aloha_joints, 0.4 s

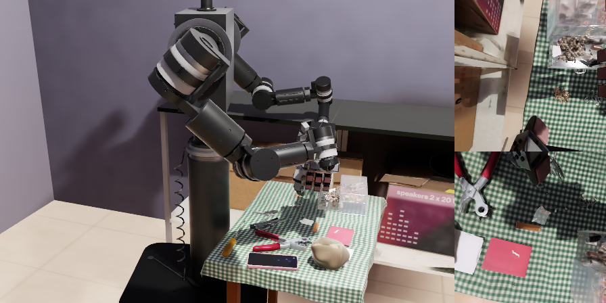R joints 136 -95 -122 -50 -99 -66 108, 440 -40 124, -77 38 -51, 64 46 -61, 117, tips -36 85 167, 66 209 226, 61 237 201, 61 256 169. L joints 45 80 101 56 104 97 80, 460 280 143, -83 -19 -53, -55 51 67, 117, tips -32 -93 162, 52 -217 211, 49 -244 186, 44 -260 153. Torso joints 11. Base. Camera 312 -1830 945, -10 93 -34, 99 10 0
[0.782, 1.388, 1.759, 0.969, 1.819, 1.700, 1.393, 0.96, -0.032, -0.093, 0.162, 0.052, -0.217, 0.211, 0.049, -0.244, 0.186, 0.044, -0.260, 0.153, 2.381, -1.662, -2.127, -0.864, -1.732, -1.152, 1.891, 1.00, -0.036, 0.085, 0.167, 0.066, 0.209, 0.226, 0.061, 0.237, 0.201, 0.061, 0.256, 0.169, 0.011, 0.000, 0.000, 0.000]

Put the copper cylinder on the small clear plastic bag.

[0.782, 1.388, 1.759, 0.969, 1.818, 1.700, 1.393, 0.96, -0.032, -0.093, 0.162, 0.052, -0.217, 0.211, 0.049, -0.244, 0.186, 0.044, -0.260, 0.153, 2.381, -1.662, -2.127, -0.864, -1.732, -1.152, 1.890, 1.00, -0.035, 0.085, 0.167, 0.066, 0.209, 0.226, 0.062, 0.237, 0.201, 0.061, 0.256, 0.169, 0.011, 0.004, 0.008, -0.030]
